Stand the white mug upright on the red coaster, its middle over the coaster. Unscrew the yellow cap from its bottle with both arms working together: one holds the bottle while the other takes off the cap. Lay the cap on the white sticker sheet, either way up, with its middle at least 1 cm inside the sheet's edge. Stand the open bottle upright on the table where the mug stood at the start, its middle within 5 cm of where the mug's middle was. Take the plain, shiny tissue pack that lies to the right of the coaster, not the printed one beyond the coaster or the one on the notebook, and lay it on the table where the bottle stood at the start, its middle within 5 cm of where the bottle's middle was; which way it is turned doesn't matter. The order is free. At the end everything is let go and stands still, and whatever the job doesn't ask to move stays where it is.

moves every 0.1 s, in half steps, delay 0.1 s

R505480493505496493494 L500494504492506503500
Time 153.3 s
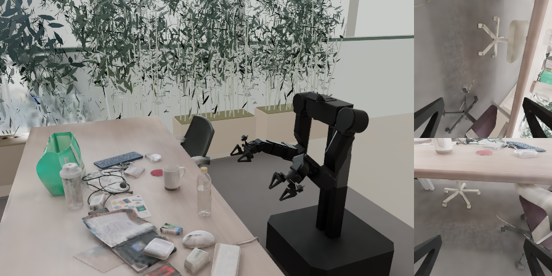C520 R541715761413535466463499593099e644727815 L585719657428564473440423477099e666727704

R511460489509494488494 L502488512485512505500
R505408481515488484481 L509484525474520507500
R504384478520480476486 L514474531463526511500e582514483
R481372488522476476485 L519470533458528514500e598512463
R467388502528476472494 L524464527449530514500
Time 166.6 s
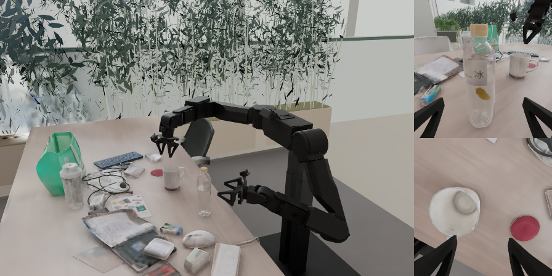C520 R449679683489598486422500563060e495626757 L516684607405499532532500595099e630710568

R502554479501498498490 L433510512
R502578477503498499494e484512470 L415516518
R498578484e486508471 L416514523
R496564494 L422512523
R493544495 L442510522501500498495
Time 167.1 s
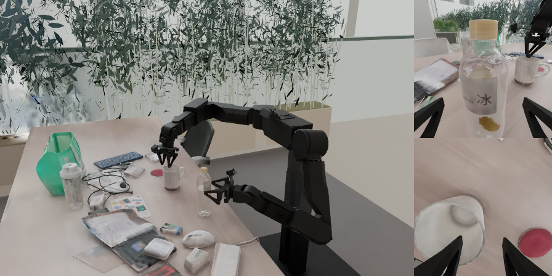C520 R449691679488598486422500562048e493628753 L501684610405499532532501595099e615714570

R494540498 L456510519501500498495
R498524499 L477510510
R498512499 L486508508
R498504499 L493506506
R498504499 L495504507
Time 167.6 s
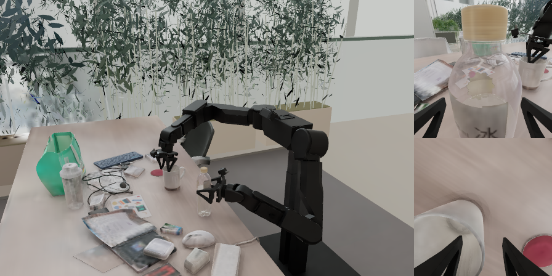C520 R449696678489598486422501563048e492631751 L494685612405499532532501595094e607715572

R498506499500500500460 L495504507503500499460
R498504499500500500460 L495504507503500499460
R498504499501500498466 L496504505501500498469
R498502499500500500486 L497502501500498500489
R498502499500500500495 L497502501500500500489
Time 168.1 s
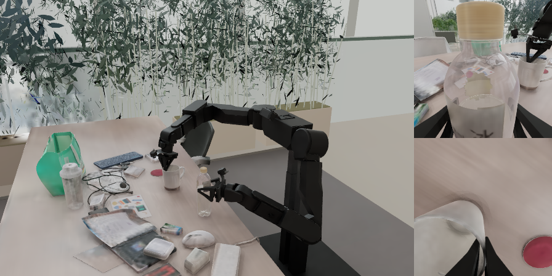C520 R448697678489598486422501563006e492631751 L494685613405500532532500595061e607715573

R500502500500500500495 L499504502501500498490
R499502502500500500495
R500484500
R499466502
R499452502
R497444497e506458502
R497450492e504462500
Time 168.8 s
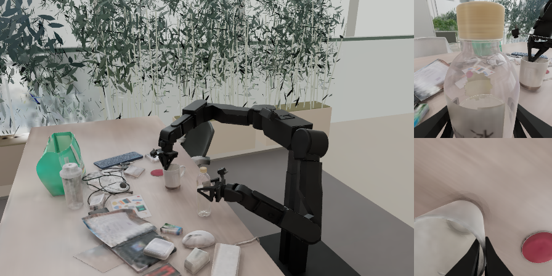C520 R449695679491599488422501563006e492630751 L494685613405500532532501595060e607715573

R494466498
R501486498
R501488498
R501488496
R501488496
R501488496
R501490498
